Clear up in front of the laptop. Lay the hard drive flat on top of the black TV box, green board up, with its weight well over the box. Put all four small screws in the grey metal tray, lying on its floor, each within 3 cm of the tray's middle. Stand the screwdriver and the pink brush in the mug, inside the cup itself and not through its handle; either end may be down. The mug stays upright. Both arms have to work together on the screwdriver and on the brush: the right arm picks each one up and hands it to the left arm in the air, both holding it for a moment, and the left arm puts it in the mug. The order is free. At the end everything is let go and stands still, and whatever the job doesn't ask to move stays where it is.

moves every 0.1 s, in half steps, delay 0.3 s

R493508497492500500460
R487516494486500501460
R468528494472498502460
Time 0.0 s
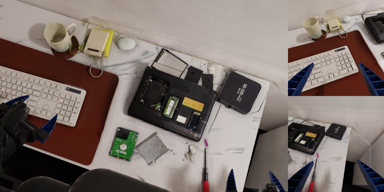C576 R575755258504557582600500495102e542689146 L422762306542560568584503445102e400703195

R455546489455498501472
R446548494451498501485
R440550496447496502495
R436552498445496503500
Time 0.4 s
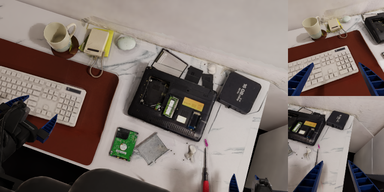C576 R571762254504572569600500495052e541694149 L422762306542560568584503445102e400703195

R435552501447496502500
R439552500450494504500e693494621
R450552494451492501500e756432670
R480544480456490494500e684436655
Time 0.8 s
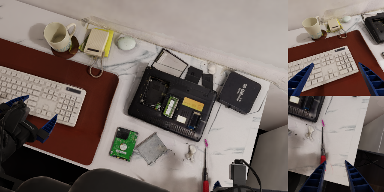C576 R559775249502595532600500494043e548707165 L422762306542560568584503445102e400703195

R506532478466492491500e598456623
R512512498487494494500
R503502504
hold
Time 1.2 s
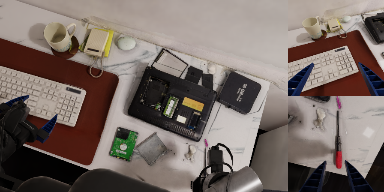C576 R548784248498600503600502496043e578703189 L422762306542560568584503445102e400703195

hold
R505518493
R507534486500502498500
R507544482
R498546490e509492513
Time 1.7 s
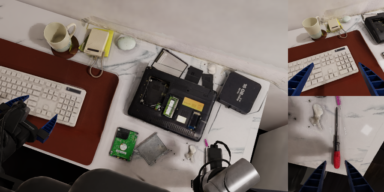C576 R549785248499600500600501498043e582701195 L422762306542560568584503445102e400703195

R499528494e515488515
R508506498
hold
hold
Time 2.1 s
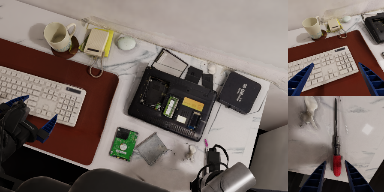C576 R549793246500600500600500496043e582701195 L422762306542560568584503445102e400703195

hold
R500504500
R500510500
R500510500 Le470482502
R498506500e513488516 Le462476503
R498502502502500500460e515486515 L501504496
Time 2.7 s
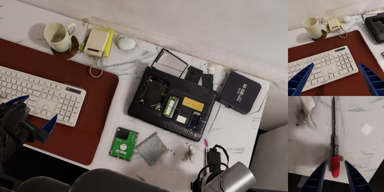C576 R550794245500600500600500496043e583700196 L422762306542560568584503445102e399703195

R504500501500498500460
R502500500500500500473
R502500502500500500480
R498500498500500500480
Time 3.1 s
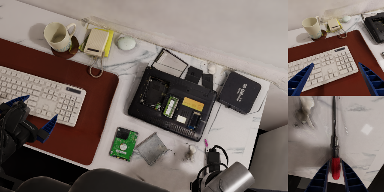C576 R549795246500600500600500496024e584699198 L422762306542560568584503445102e396701196

R498500498500500500480
R498484500
R498468500
R498432509504498501490 L516494499497506496460
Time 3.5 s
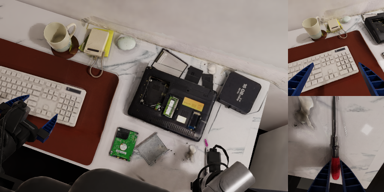C576 R550795246500600500600500496021e584699198 L422762307542560568584503445102e395701196

R493406516506496501490e540448515 L530488498495512493460e463488518
R470410545522486506490e534454520 L567472499489524486460e445492541
R450424567532474508490 L597462497484536481466
R430440577539468513490 L616454499483544477479
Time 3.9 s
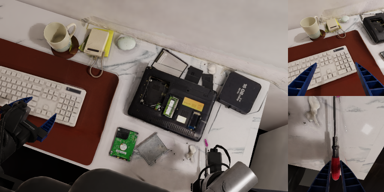C576 R549785245499600500600501496021e587696198 L424761306545560566582500443078e393700198

R420448589544466514490 L620452499483544475493
R419452583544466514490 L620452499480544473500
R413452585544466516490 L620452499480546473500
R417454584544466516490 L620450501483546475500
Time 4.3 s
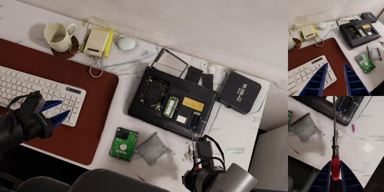C576 R537771260490597524599506516021e590691200 L444754304569559543564479426035e382701212

R417452586544466516490 L620450501482544473500
R426458580541470512490 L614452500483542475500
R427460576539472513490 L608454499483540477500
R449472553526480509490 L577466499488528482500
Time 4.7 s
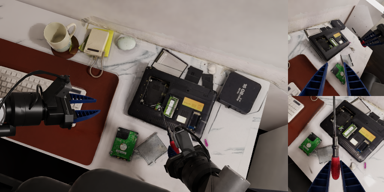C576 R519760279470582549590507543021e589693202 L469745303588547508531457416035e381708237

R472484536517488505490e490514510 L549478500494518489500
R487492517509494502490e492512502 L522490500497510496500e511496533
R497498505 L511494502e497492517
hold
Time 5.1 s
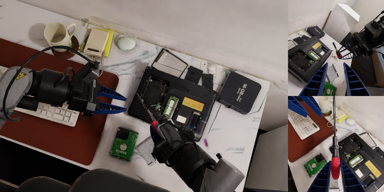C576 R507753292455566560580501560021e587696205 L487737302593533482504444417035e390713257

hold
hold
hold
hold
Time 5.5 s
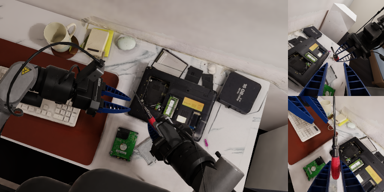C576 R505752293453564561579500561021e586697205 L489737302592532479501443418035e391712261

hold
L512502498
L521508494
L542514488
L560520484
L552514486
L535510489
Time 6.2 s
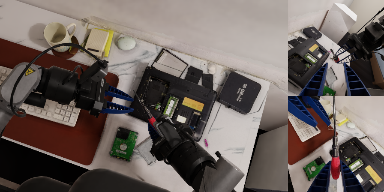C576 R506752293453564561579500561021e586697205 L492738302592532480501444417035e393713261

L522506496
L515504495
L508502498500500500465
L504502499500500500465
